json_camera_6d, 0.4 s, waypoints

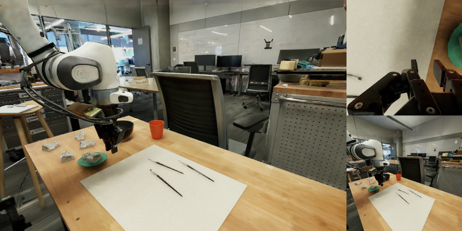R -222 118 615, 0 95 31, -84 -17 52, 25. Camera 387, -2 -95 -31
{"arm": {"position": [-0.222, 0.118, 0.615], "rotation": [-0.544, 0.261, -0.798, -0.839, -0.167, 0.517], "gripper": 0.025}}

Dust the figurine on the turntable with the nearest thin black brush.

{"arm": {"position": [-0.210, 0.121, 0.611], "rotation": [-0.477, 0.276, -0.834, -0.879, -0.139, 0.457], "gripper": 0.024}}
